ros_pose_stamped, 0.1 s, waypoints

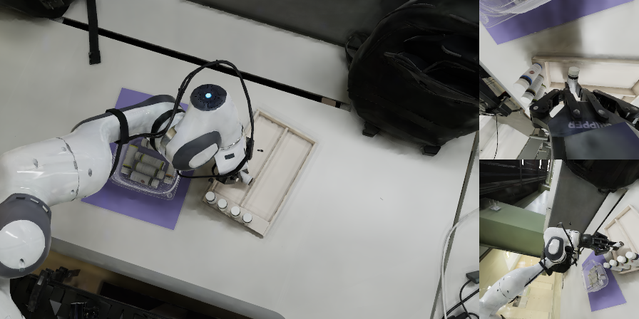R 549 -158 56, -23 -25 -94, 95 -27 -16, 22. Camera 353 -221 1334, 18 6 -98, 29 -96 -1
pose: {position: {x: 0.5490, y: -0.1582, z: 0.0560}, orientation: {x: 0.777, y: 0.604, z: -0.171, w: 0.029}}
gripper: {position: 0.0218}

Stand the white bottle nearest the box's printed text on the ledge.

pose: {position: {x: 0.5421, y: -0.1551, z: 0.0629}, orientation: {x: 0.778, y: 0.605, z: -0.172, w: 0.015}}
gripper: {position: 0.0004}
